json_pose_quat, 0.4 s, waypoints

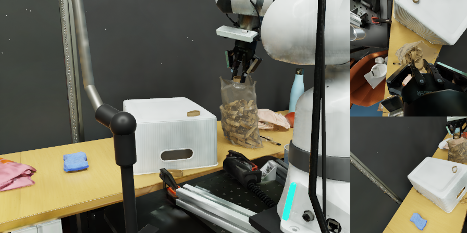R 490 -249 260, 20 1 -98, 95 24 20, 34. Camera -262 457 372, 84 -49 -25, -50 -86 0
{"arm": {"position": [0.490, -0.249, 0.260], "rotation": [0.076, 0.611, 0.785, 0.066], "gripper": 0.034}}

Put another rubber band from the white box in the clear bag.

{"arm": {"position": [0.500, -0.254, 0.210], "rotation": [0.090, 0.607, 0.787, 0.067], "gripper": 0.000}}
